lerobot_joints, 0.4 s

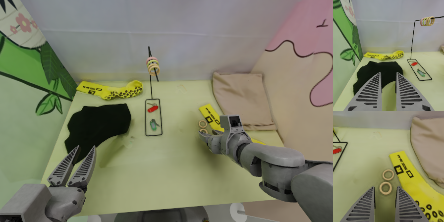R joints -59 -10 -6 -116 22 -70 -16, 514 -191 40, 57 5 -82, 8 -100 0, 56. L joints 102 0 -5 -130 -1 13 -7, 419 244 151, 91 -5 -41, -5 -100 0, 37. Base. Head 0 54. Camera 289 33 586, 53 -8 -85, -6 -100 6
{"right_j1.pos": -59.3, "right_j2.pos": -9.8, "right_j3.pos": -6.4, "right_j4.pos": -116.2, "right_j5.pos": 22.0, "right_j6.pos": -69.6, "right_j7.pos": -15.7, "right_grip.pos": 46, "left_j1.pos": 101.6, "left_j2.pos": -0.1, "left_j3.pos": -5.1, "left_j4.pos": -130.4, "left_j5.pos": -1.1, "left_j6.pos": 12.8, "left_j7.pos": -7.0, "left_grip.pos": 31, "forward.pos": 0.0, "left.pos": 0.0, "turn_left.pos": 0.0, "pan.pos": 0.0, "tilt.pos": 53.8}

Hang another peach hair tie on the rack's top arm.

{"right_j1.pos": -57.0, "right_j2.pos": -9.9, "right_j3.pos": -7.6, "right_j4.pos": -110.8, "right_j5.pos": 21.3, "right_j6.pos": -66.3, "right_j7.pos": -14.9, "right_grip.pos": 48, "left_j1.pos": 101.6, "left_j2.pos": -0.1, "left_j3.pos": -5.1, "left_j4.pos": -130.4, "left_j5.pos": -1.1, "left_j6.pos": 12.8, "left_j7.pos": -7.0, "left_grip.pos": 31, "forward.pos": -0.2, "left.pos": -0.2, "turn_left.pos": 0.0, "pan.pos": 0.0, "tilt.pos": 53.8}
